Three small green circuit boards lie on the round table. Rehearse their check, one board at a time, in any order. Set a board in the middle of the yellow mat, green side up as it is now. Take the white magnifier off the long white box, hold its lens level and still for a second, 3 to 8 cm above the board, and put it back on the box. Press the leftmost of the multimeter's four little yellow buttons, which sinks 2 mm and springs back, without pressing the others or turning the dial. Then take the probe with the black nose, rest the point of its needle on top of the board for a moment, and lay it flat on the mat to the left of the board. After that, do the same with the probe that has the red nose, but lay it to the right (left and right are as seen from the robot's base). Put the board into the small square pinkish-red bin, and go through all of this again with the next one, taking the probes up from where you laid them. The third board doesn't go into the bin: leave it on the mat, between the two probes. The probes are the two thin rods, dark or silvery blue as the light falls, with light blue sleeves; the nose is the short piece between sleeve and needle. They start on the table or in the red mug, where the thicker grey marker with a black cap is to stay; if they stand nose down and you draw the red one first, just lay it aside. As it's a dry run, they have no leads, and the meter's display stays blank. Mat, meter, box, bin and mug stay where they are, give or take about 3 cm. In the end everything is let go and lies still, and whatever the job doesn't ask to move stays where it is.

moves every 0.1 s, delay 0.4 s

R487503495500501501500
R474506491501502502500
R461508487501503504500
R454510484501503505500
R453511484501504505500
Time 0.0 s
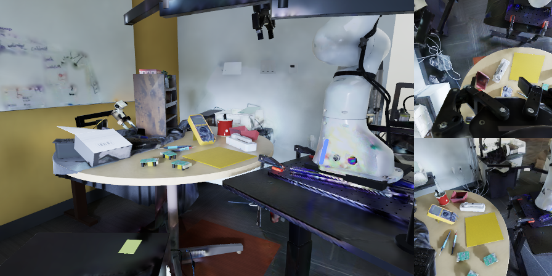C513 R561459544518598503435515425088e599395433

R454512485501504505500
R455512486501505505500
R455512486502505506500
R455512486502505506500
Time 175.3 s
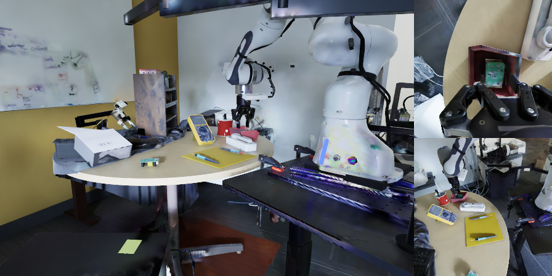C513 R543559590499600500413499450061e573429495

R482487449501488498500
R483488453502488498500
R482489456503488498500
R481490458503488499500
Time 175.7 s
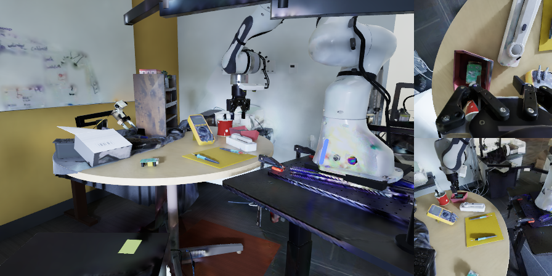C513 R535549578498600499419498441071e574419486

R479492458504488499500
R478493459504488499500
R478494460504488499500
R477494460504488499500
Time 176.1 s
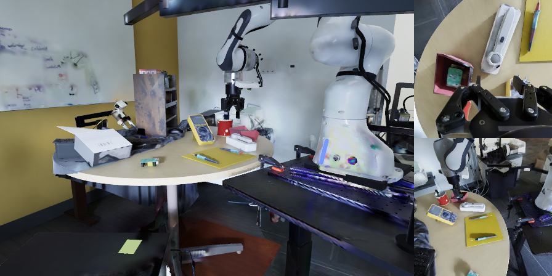C513 R527547565499600497426497433071e573414480

R477495461504489499500
R477496462504489499500
R477496463504489500500
R476497463504489500500
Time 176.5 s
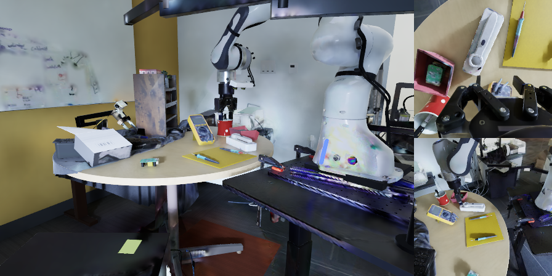C513 R518546554499600496433497425071e571411476

R476498464504489500500
R476498464504489500500
R476499464504490500500
R475499465504490500500
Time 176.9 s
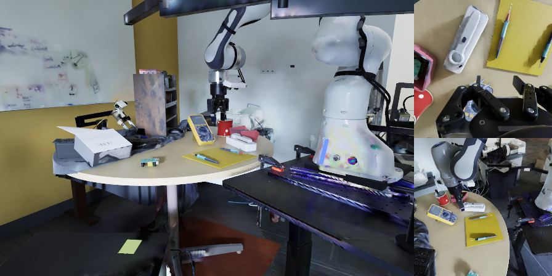C513 R508546542499600496442497419071e569410472

R475500466505490500500
R474500466505490500500
R474501466505491500500
R473503467504491500500
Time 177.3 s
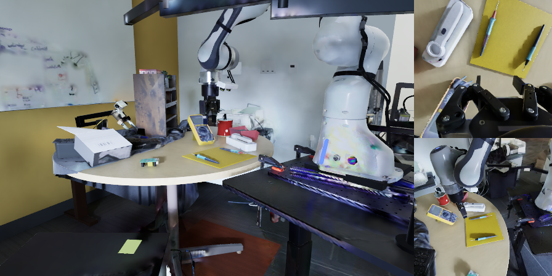C513 R498547531499600496451496413071e566409469

R472504468504491500500
R471506469504492500500
R469508470504492500500
R467509471503492501500
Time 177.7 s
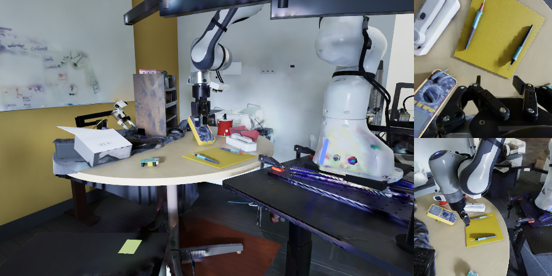C513 R489548521500600496462497408071e563409467

R465510472503491501500
R464510473503491501500
R463511474503491501500
R462512474503491501500
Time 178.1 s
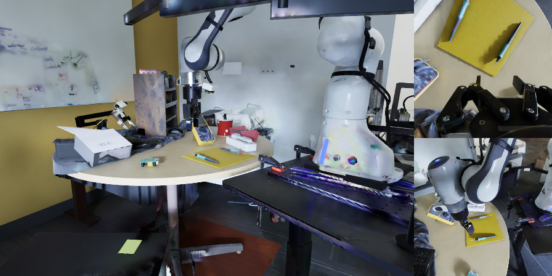C513 R481549510501600497471497404071e560410464

R462512474503492501500
R462513474503492501500
R462513475503492500500
R461514475503491500500
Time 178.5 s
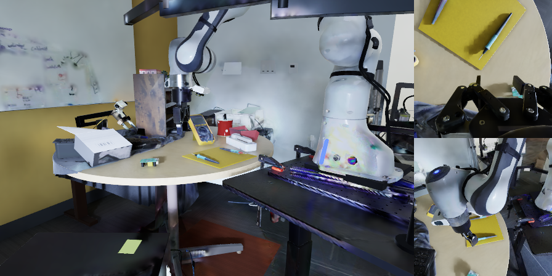C513 R471551500500600497482497402071e555412464

R461515476503491500500
R462515477503491500500
R473512485503494499500
R475512488503495499500
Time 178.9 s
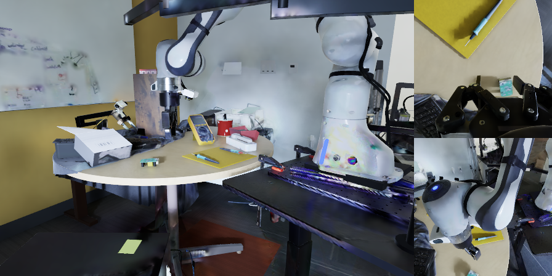C513 R460554490500600497491497400071e549416463

R477511492503496499500
R477511493503496499500
R482509494503497499500
R485511497503497499500
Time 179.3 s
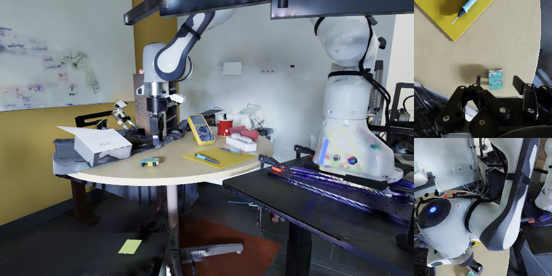C513 R450557483499600497501497400071e543421463

R489512499503498499500
R491512502503498499500
R493512502503498499500
R493511503503498499500
